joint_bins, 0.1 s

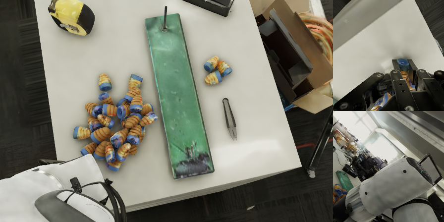R joints 29 23 2 -122 -32 150 85, 536 289 18, 26 -14 -96, 47 88 0, 18. Camera 462 148 700, 26 -2 -97, -8 -100 0

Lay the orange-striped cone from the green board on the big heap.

128 128 128 129 128 128 128 23
